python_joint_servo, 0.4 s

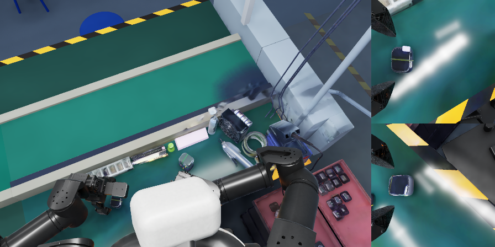R joints -66 -30 109 -127 46 41 86, 277 -36 50, 16 -6 -98, 41 91 1, 67. L joints 7 66 -26 -137 -27 42 -74, 260 251 47, -2 -17 -99, -98 18 -1, 78. Camera 25 -20 1227, 42 -2 -91, -5 -100 0
right.servo_j([-1.156, -0.515, 1.910, -2.221, 0.801, 0.708, 1.505])
right.gripper.move(0.067)
left.servo_j([0.125, 1.154, -0.462, -2.394, -0.473, 0.737, -1.283])
left.gripper.move(0.078)

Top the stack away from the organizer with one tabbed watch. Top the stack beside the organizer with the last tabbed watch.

right.servo_j([-1.120, -0.506, 1.931, -2.143, 0.796, 0.677, 1.439])
right.gripper.move(0.063)
left.servo_j([0.102, 1.096, -0.533, -2.317, -0.515, 0.706, -1.254])
left.gripper.move(0.074)
